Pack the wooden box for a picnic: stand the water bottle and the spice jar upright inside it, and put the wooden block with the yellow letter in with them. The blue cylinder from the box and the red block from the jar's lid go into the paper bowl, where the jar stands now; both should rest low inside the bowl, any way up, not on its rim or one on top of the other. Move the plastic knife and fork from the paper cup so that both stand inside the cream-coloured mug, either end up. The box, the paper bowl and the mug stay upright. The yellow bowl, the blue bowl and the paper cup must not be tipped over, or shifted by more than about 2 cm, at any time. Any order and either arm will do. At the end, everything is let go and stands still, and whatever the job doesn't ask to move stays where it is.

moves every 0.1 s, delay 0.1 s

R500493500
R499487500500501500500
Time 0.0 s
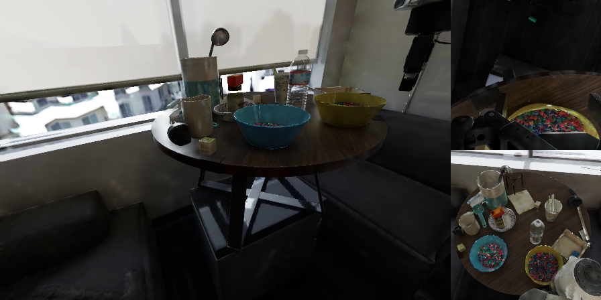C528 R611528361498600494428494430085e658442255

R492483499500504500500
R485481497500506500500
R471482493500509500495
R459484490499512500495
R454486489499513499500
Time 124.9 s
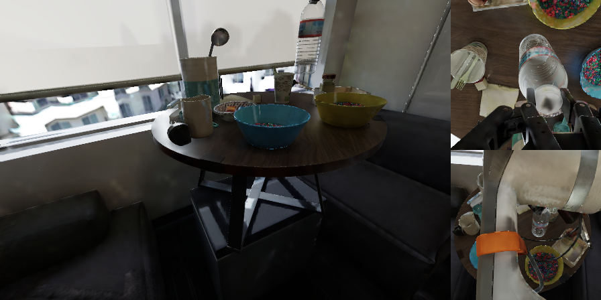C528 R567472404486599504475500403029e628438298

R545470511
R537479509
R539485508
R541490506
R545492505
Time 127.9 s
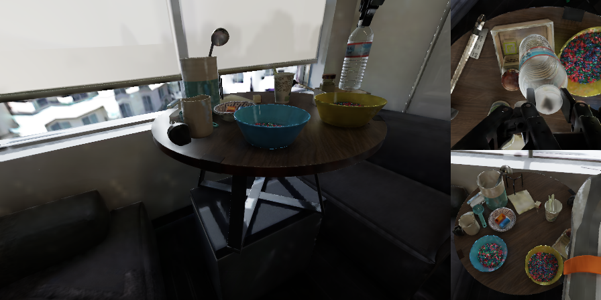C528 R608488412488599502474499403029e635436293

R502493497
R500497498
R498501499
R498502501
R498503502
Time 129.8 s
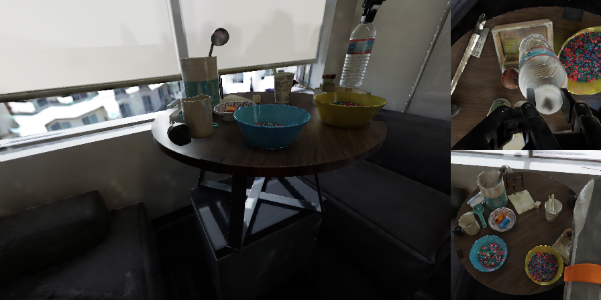C528 R609486411487599504474500403029e636436291

hold
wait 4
R501509499
R502517499
R502527499
R502534499
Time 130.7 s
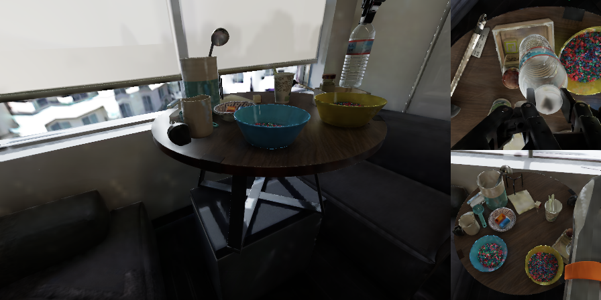C528 R609488411487599503474500404029e636436292

R502527498
R502526497
R502522496
R502521496
R502517495
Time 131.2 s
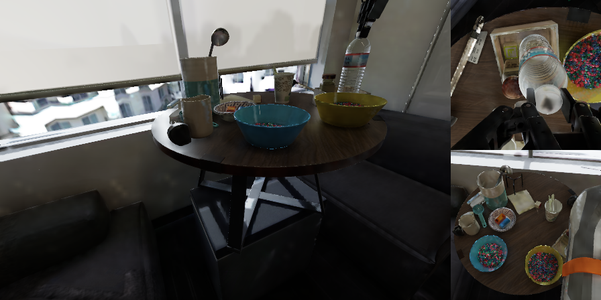C528 R609496412487599502473499404029e636436292

R502515495
R502513494
R502513494
R501513494
R501513494
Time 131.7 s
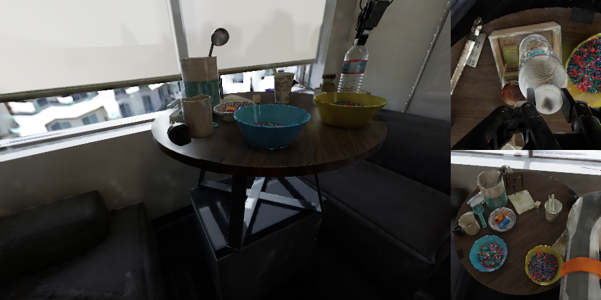C528 R609501412487599502472499404029e636436292

R501513494
R501510494
R501507494
R501504494
R501503494
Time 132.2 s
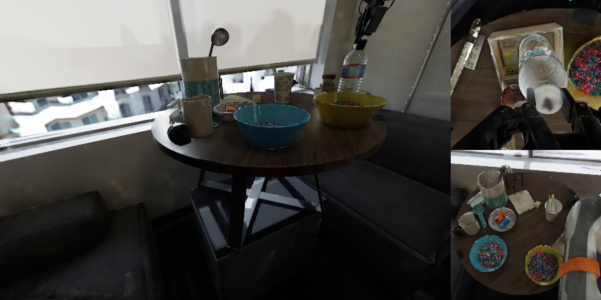C528 R609504413487599502472499404029e636436292

R501502493
R501502494
R501502495
R500502496
R499502497
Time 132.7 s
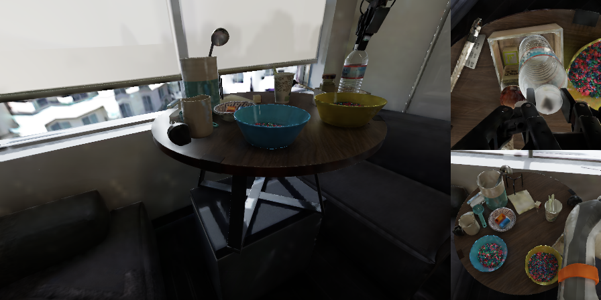C528 R609504411487599504474501404029e636436290

R499502498
R499502499
R499502500
R499502500
R499502500
R499502500
R499502500
R500502500
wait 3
R500502500499500500522
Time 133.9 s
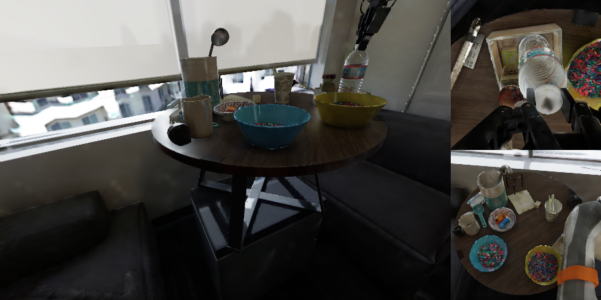C528 R609504411487599504474501403029e636435289

R500502500499500500522
R500502500499500500522
R500501501499500500515
R500498501500500500507
R500496501
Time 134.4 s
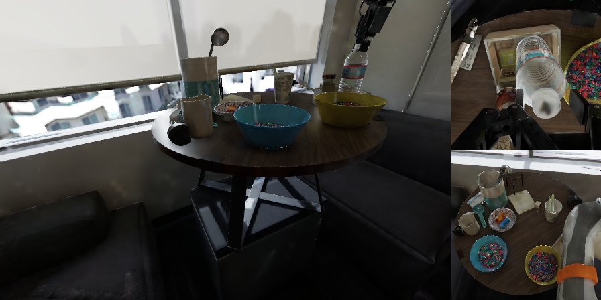C528 R609506411487599503474499403051e636436290

R500495501
R500495501
R500495501
R500496501
R501498500
hold
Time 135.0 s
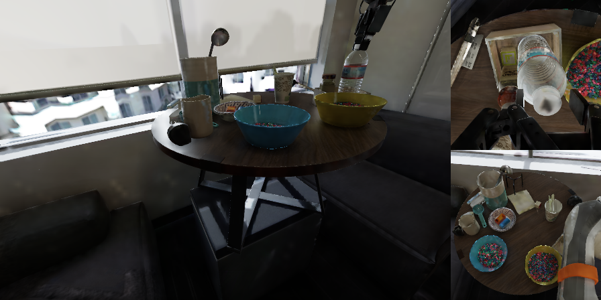C528 R609505411487599503474500403051e636436290

hold
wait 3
R501490499
R501480499
R500476500
R499476502501502500500
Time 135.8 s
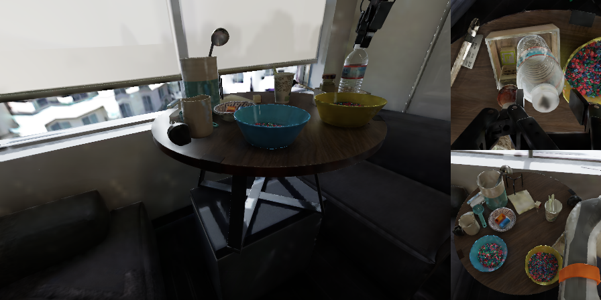C528 R609502411487599503474499403051e636436290

R491482508501504501500
R483488514501507501500
R472495521501509501500
R464500529500511502500
R460504534500512502500
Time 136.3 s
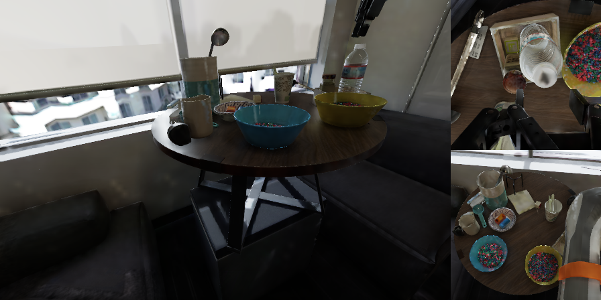C528 R605495413485599505469500405051e635436292

R459507539501512502500
R458508542502513502500
R457507542503513502500
R457507542503513502500
R457506542503513502500
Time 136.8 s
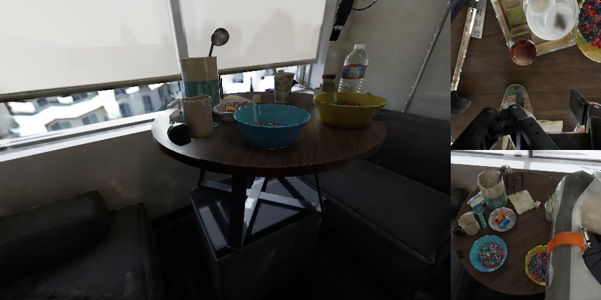C528 R591497423483598507457499410051e632438301

R457506543503514502500
R458507544503514502500
R458508544503514502500
R459509544503513502500
R459509544503513502500
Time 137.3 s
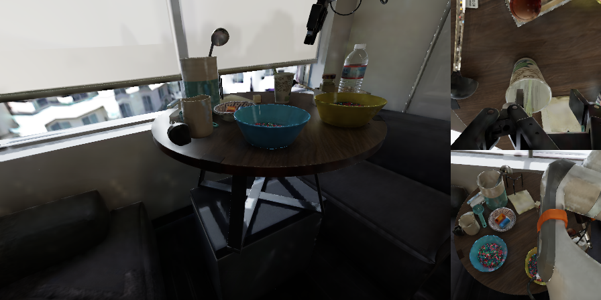C528 R576498433481598511444499417051e626442312

R461510543504513501500
R465510541504512501500
R472509536504510500500
R478509532503509499500
R483508528503508499500
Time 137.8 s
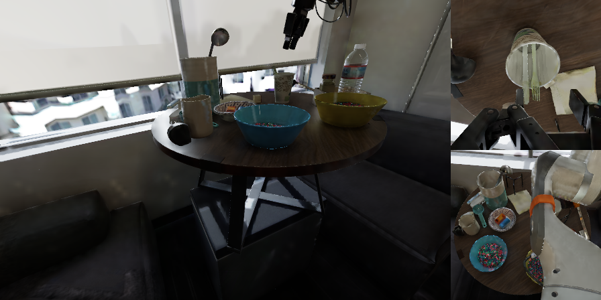C528 R563501443479597514434497425051e621448322

R486508525503507499500
R489508523503506498500
R491508521504505498500
R493507518504505498500
R495508516503504498500
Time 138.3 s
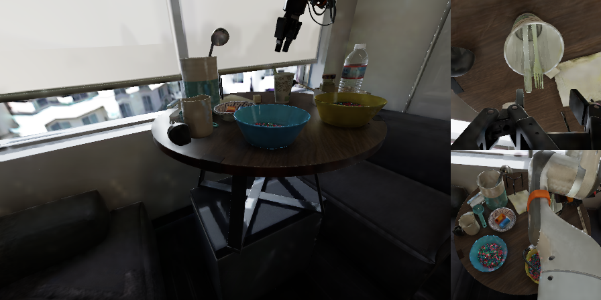C528 R558503448479596516431497428051e618452327

R497510515503504498500
R498512515503504498500
R499511514503504498500
R500509513503503498500
R501506511503503498500
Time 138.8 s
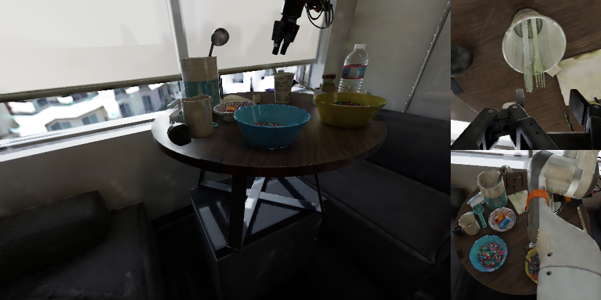C528 R556505449479596516429496430051e617454328

R501504511504503498500
R501504511504503498500
R501504510503502498500
R501505507502502498500
R500504505
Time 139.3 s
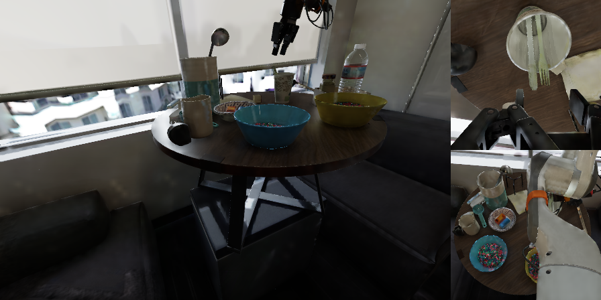C528 R556506451480596518428498431051e617454328

R500502503
hold
hold
hold
hold
hold
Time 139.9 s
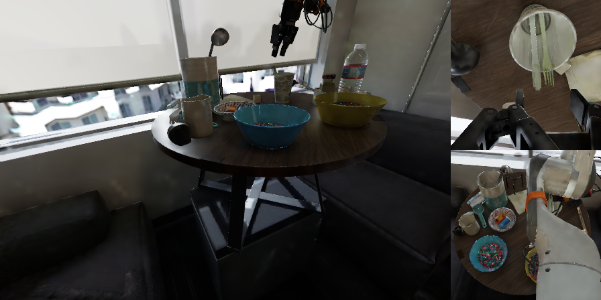C528 R556506452481596520427500431051e616455329

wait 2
R499504499500495500500
R497508500500491500500
R495517501500492500500
R495523503500493500500
R495525505500495501500
R497520503500496501500
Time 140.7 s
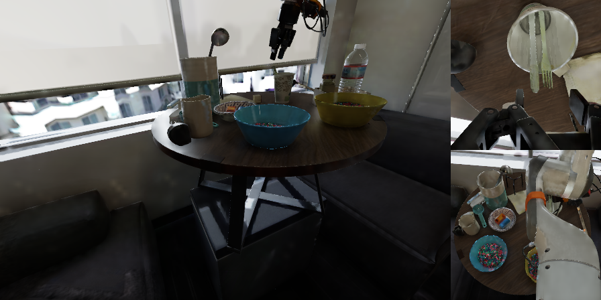C528 R555510452481596519430500428051e616456330

R498517502500497501500
R499513500500497501500
R499512500500497501500
R499512499500497501500
R499512499500497501500
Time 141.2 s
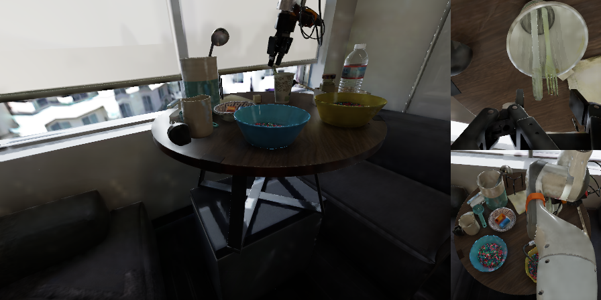C528 R553515454481596518431500428051e615458332

R499512499500497501500
R499512499500497501500
R500510499501497501500
R500507498501497501500
R501505497
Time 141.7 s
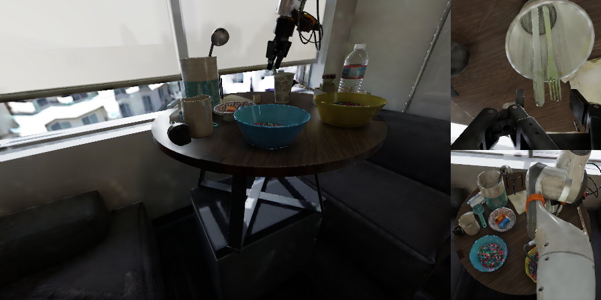C528 R553519455481596518431500428051e614458332

R501503496
R501503496
R502502496500498501460
R502500496499499501460
R502498495499499501460
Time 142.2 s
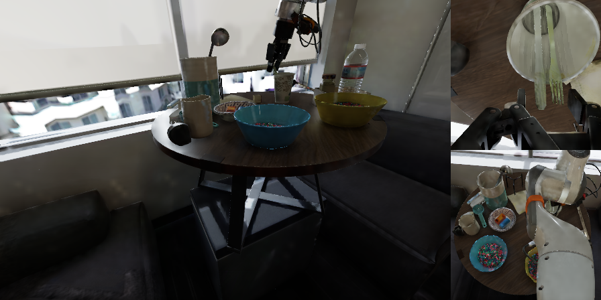C528 R553520455481596519432501426043e614458332

R501497496499500501462
R500497496499500501470
R499498497499500501479
R499500498499500500487
R500501500500500500491
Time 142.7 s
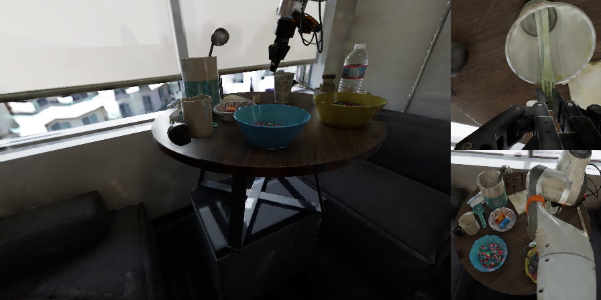C528 R553519454480596518433500426009e615457332

R500501500500500500491
R500501500500500500491
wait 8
R501487500
R501474499501500501491
R505452496505500505491
R509435493508500510491
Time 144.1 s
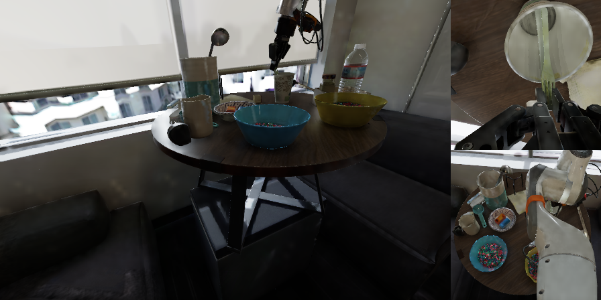C528 R553517454479596519433500426009e616456330

R513425489511500513491
R516423485512500514491
R514436484510500511491
R511450484508499508491
R502466487505499505491
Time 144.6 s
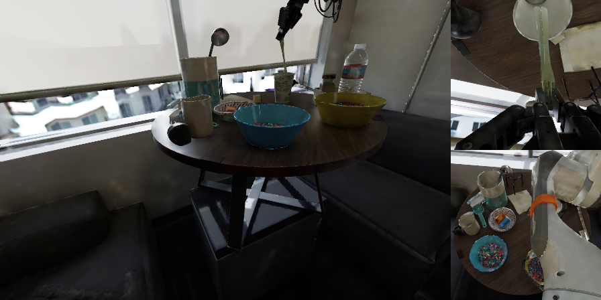C528 R557490452464588532433499426009e622447320

R495477489503499502491
R485483486
R477485481
R470488474
R467491469
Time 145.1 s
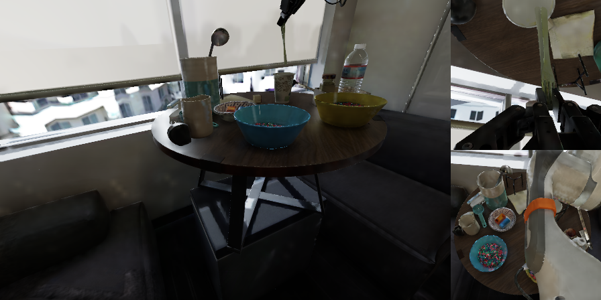C528 R554480446460585534435499424009e624443313

R466494466500503499491
R478496477500504498491
R479499477501504498491
R478500477501504498491
R473501473501503498491
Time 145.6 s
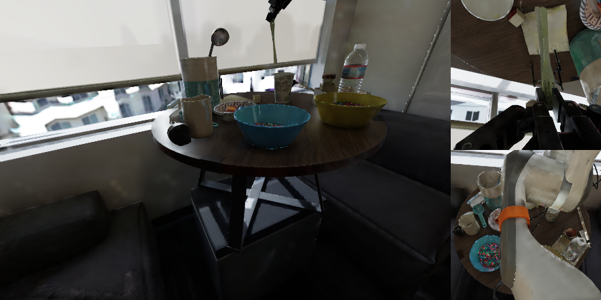C528 R542478435459585532435498424009e623441308

R478501478501503498491
R476500476502503498491
R476500475502504498491
R472500472502504498491
R477500478502504498491
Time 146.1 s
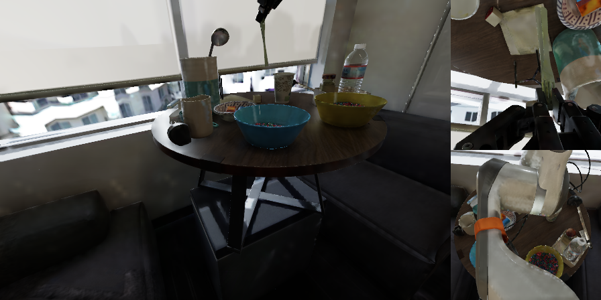C528 R532480424459586532435498424009e623440303

R476499477502503499491
R475499476502503499491
R472500473502504499491
R477499479502504498491
R476499478502503499491
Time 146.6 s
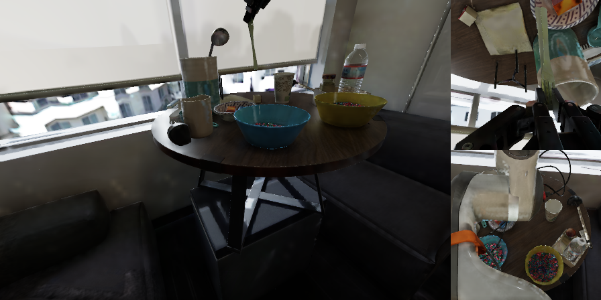C528 R521481413460586532435498424009e622439299

R474498478502503499491
R471498475502504499491
R476498480502504499491
R475498479502503499491
R474497478502503499491
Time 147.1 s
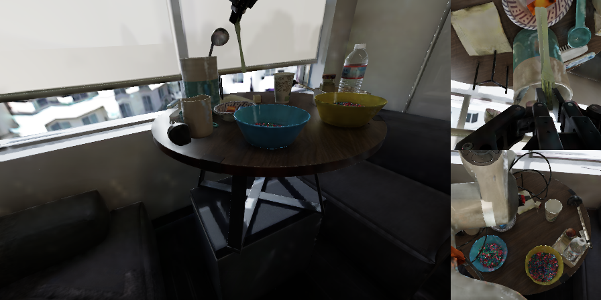C528 R511482403460586532435498424009e621438297

R470497475502504500491
R475497481502504500491
R473498480502503500491
R472498480502503500491
R467498477502503500491
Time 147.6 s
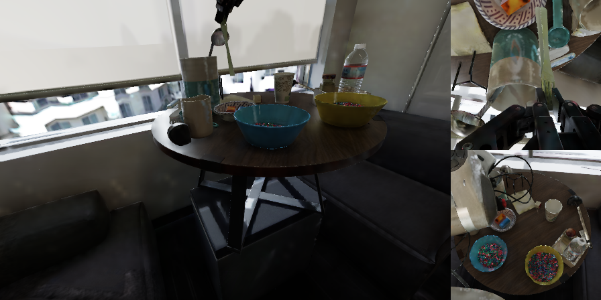C528 R501482392461586532435498424009e620438296

R472498484502503500491
R469500483502504500491
R467501483502504500491
R464501482502504500491
R467499486502503501491
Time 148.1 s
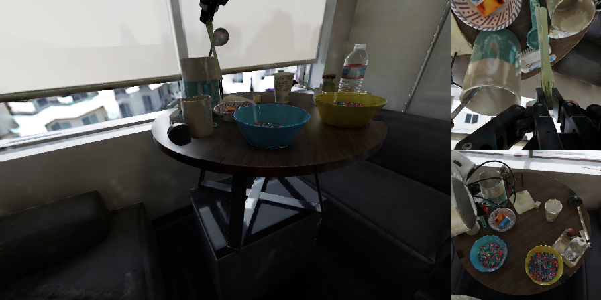C528 R492484381461586532435499424009e618438294

R469499491502503501491
R472498496501503501491
R474498498501503501491
R475498500501503501491
R478497501502503501491
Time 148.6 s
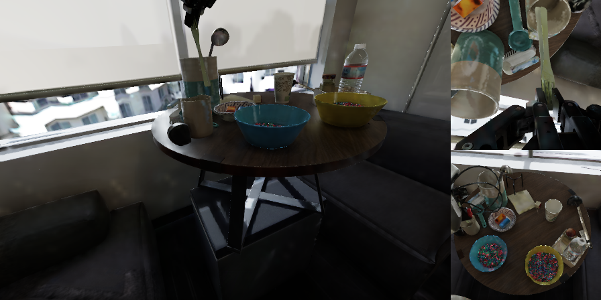C528 R485486373461587532435499424009e615439295

R480497502502503501491
R482495504502503501491
R484497506502503501491
R484499507501503501491
R485501507501504501491
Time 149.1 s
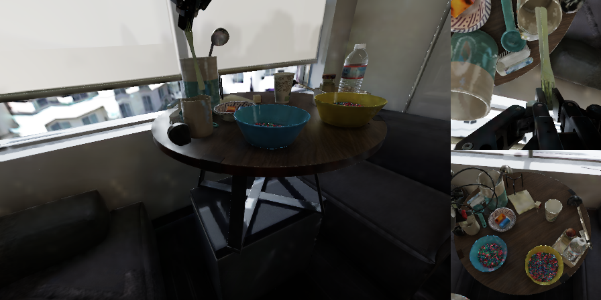C528 R482487370462587532435500424009e614440295

R485500508502503501491
R486498508502503501491
R487496508502503502491
R488495509502503502491
R489495509502503501491
